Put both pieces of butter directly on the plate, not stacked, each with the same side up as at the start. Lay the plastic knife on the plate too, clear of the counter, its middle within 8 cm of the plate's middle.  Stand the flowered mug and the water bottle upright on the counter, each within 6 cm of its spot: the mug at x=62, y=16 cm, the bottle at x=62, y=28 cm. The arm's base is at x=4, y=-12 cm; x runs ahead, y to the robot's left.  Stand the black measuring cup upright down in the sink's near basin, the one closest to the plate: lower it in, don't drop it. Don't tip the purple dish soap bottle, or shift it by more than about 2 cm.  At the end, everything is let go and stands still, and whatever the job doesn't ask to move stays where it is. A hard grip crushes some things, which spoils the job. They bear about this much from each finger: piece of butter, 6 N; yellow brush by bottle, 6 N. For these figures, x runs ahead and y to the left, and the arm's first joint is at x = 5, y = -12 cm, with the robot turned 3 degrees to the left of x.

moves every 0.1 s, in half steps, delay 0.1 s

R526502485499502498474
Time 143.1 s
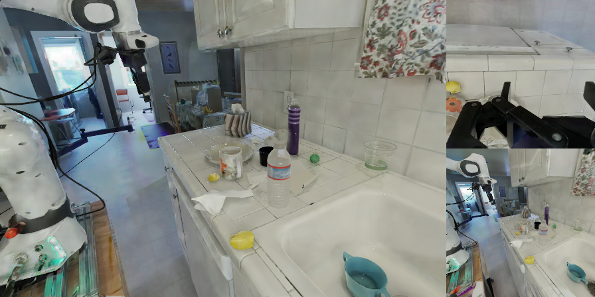C522 R426529450499597523450480584088e340463352

R551506469498502496474
R576508455496504497478
R592510447496504495487
R597510447496504495500
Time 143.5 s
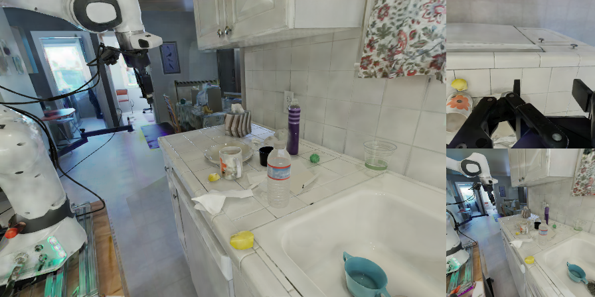C522 R432530446501597523452480585064e341463353

R597508449496502495500
R596504451495502494500
R596502451495502494500
R596502451495502494500
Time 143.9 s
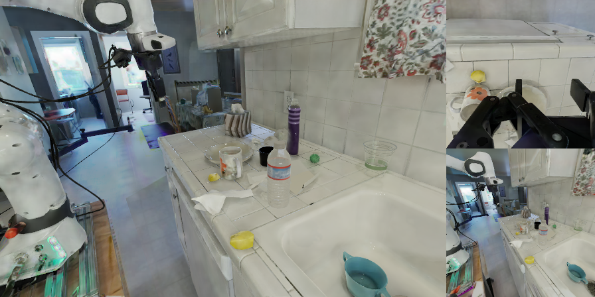C522 R445532438503598521454482587062e344461356

R598502451494502496500
R598502451494502496500
R600502450494502496500
R600504450493502495500
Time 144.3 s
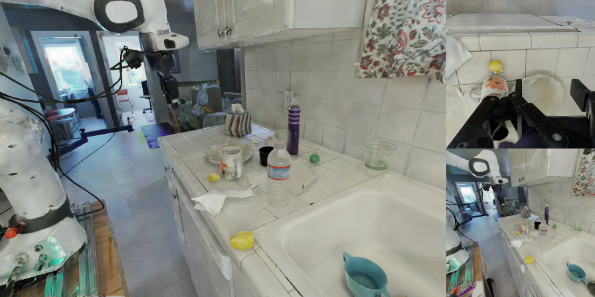C522 R457534430506598520456485588062e349459359

R602504449493502495500
R600504450493502495500
R600504450493502495500
R602504449493502495500
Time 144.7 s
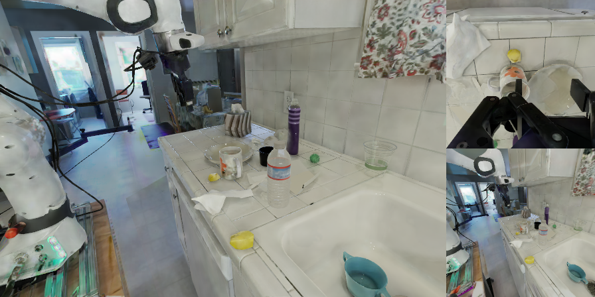C522 R470535423508598518458487590062e356457363

R602504449494502496500
R603504446494502496500
R603504446494502496500
R603504446493502495500
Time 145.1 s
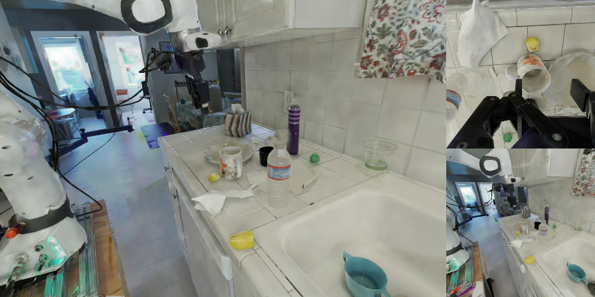C522 R482537415511598516460489591062e363455366

R603504446493502495500
R603504446493502495500
R603506446493502495500
R605506445491502495500
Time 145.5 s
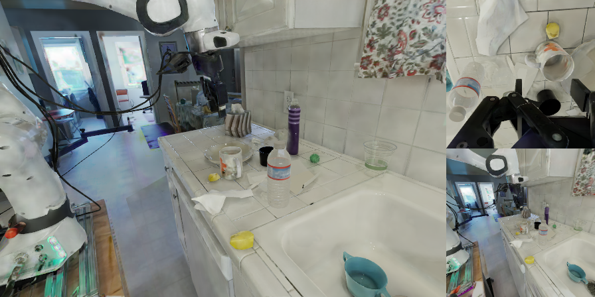C522 R495538408513598514462492592062e372455369

R605506445491502495500
R606506447494502496500
R606506447494502496500
R604506448494502496500
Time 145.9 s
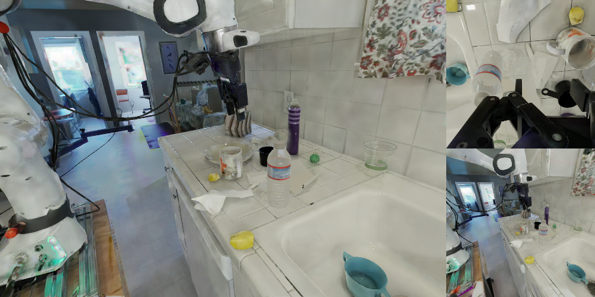C522 R508539400516598511464495593062e381455373

R600506454
R580504468
R570502475499500498500
R561500480
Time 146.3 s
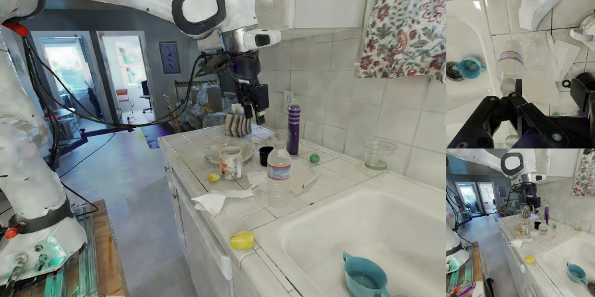C522 R519541392517598508465499594062e390457376

R556498482501500497500
R549498483
R544498486
R539498488501500497500
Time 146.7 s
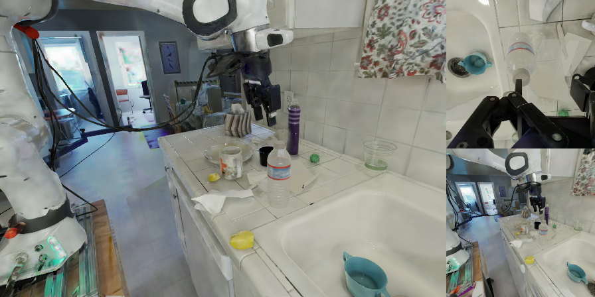C522 R525541389518598507466500594062e395459377

R535498490
R531498492
R531498492
R531498492
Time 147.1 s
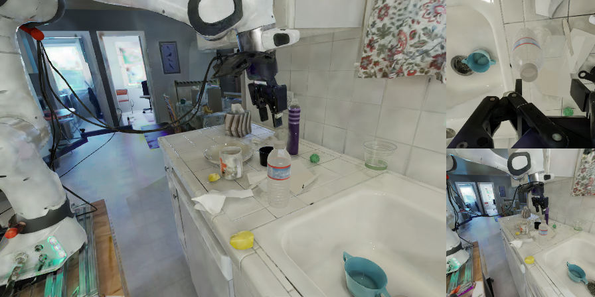C522 R528542388519598506466501594062e398460378

R528498493
R522498496
R517498498
R514498502
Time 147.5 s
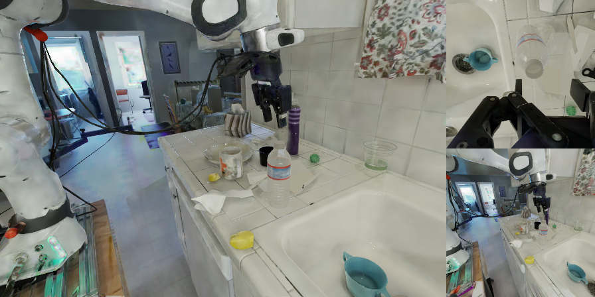C522 R531542386520598506466501594062e399460378

R512496501
R509498500
R506498499
hold
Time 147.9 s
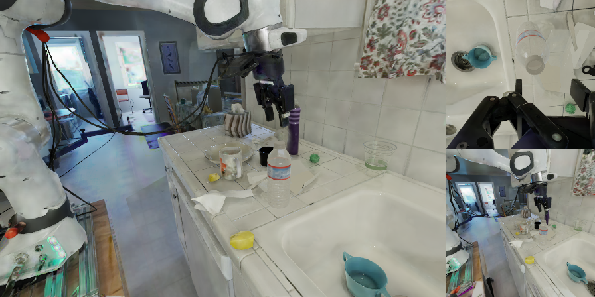C522 R532541387520598507466500594062e400461379

hold
R496500500
R494500501
R496500500
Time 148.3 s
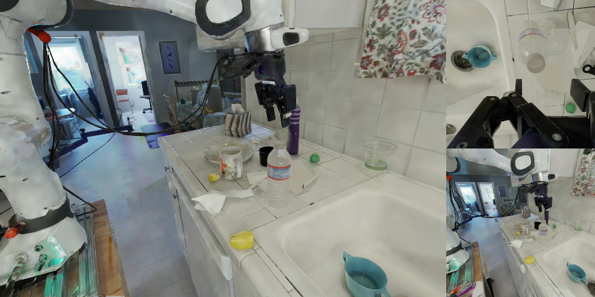C522 R533542387520598507466500594062e401461379

R496500500
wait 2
R497528495
R497558490
R498576487500502500500
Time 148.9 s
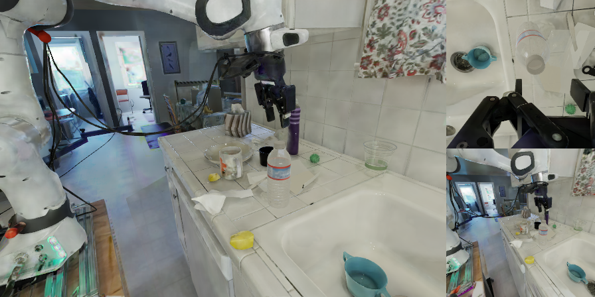C522 R532542386519598507466500594062e402461379

R506590490
R511592495
R511568499
R507546501
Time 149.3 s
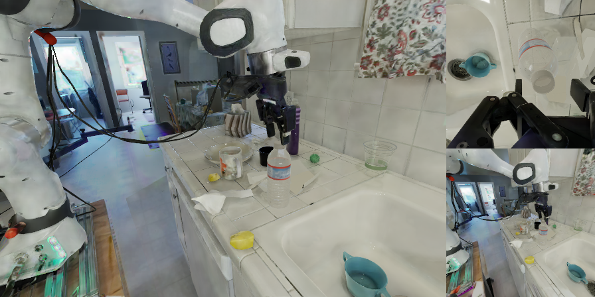C522 R533554385517598507466499594062e405463380

R505524502499500494500
R504510503501500493500
R502506504501500493500
R499506503501500493460
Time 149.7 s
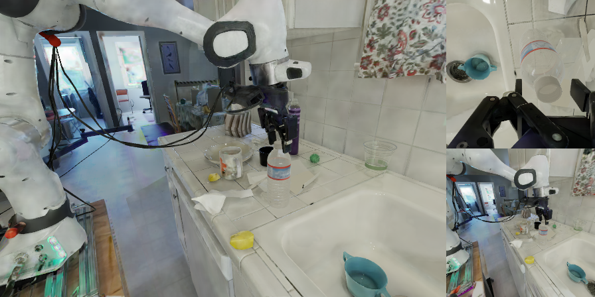C522 R534558385517598507466499594062e407464380

R499506503500500496460
R499506503500500496460
R499506503500500496460
R497506504500500496460
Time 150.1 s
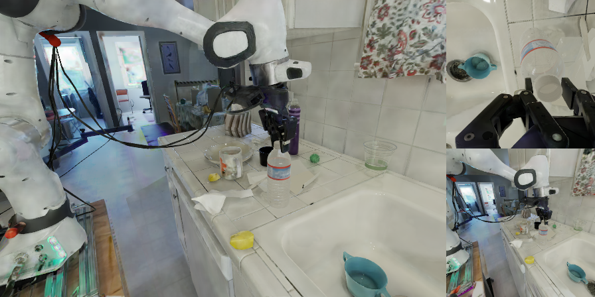C522 R534558385518598507467500594036e407464380

R495504503501500497468
R493504503501500497470
R492504502500500500470
R494502501500500500470
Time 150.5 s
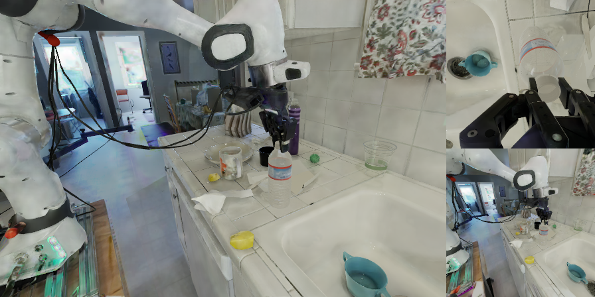C522 R534558385520598507467500594031e406464380

R494504501
R494504501
R496504500
R496504500
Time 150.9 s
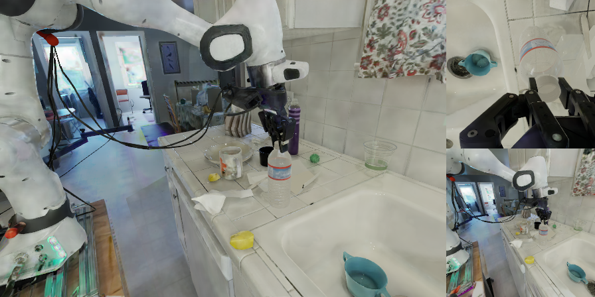C522 R534558385521598507467500594031e405463380

R497458499
R497414499
R497414499
R503422496
R505446493
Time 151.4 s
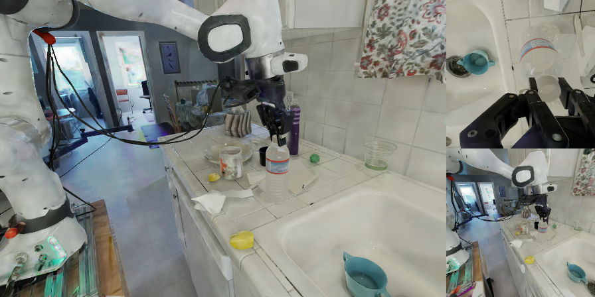C522 R533553386520598509466499594031e404462379

R509468491
R511480490495502503490
R512484492
R512488492
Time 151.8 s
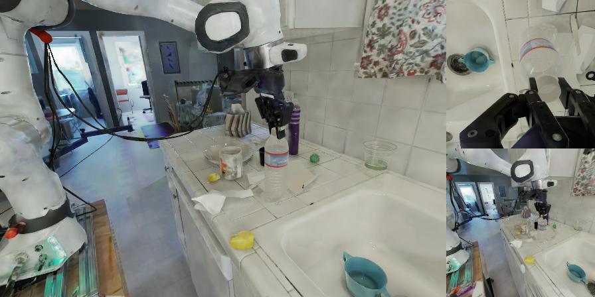C522 R532549386520598508465499594031e402461379

R511494495
R509502496
R507504497
R504504498
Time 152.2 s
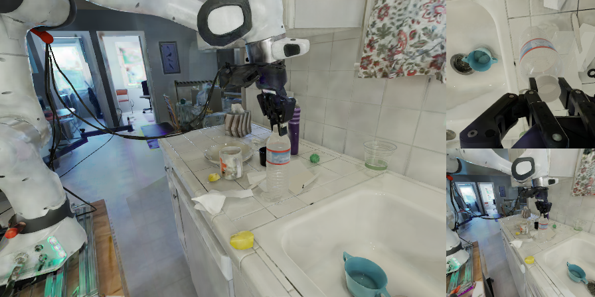C522 R533547385519598507466500594031e403462379

hold
hold
hold
R496498502
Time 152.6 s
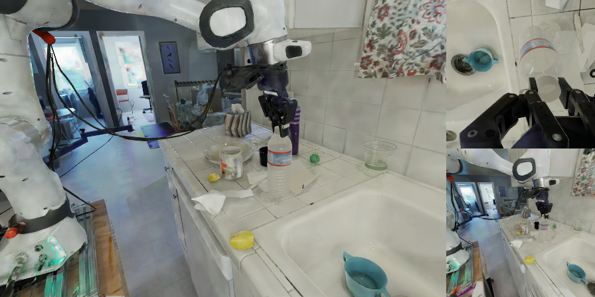C522 R534548385519598507467500594030e404462379

R496498502
R496498502
R496498502
R496498502
R496498502
R496498502
R496498502
R496498502
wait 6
R477480535500498500490
R456456570500494500490
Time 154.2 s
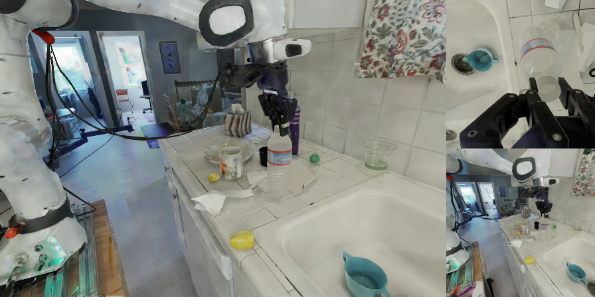C522 R534547385519598507466500594030e403462379

R436434602500492500490
R425420616499492498490
R425426603499494498490
R433438583499494498490
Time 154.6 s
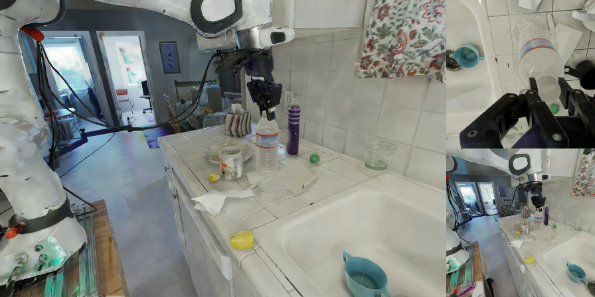C522 R526538400519598508463499593030e397459379

R442450568
R461470543
R464476546497498499490
R463478553497496499490
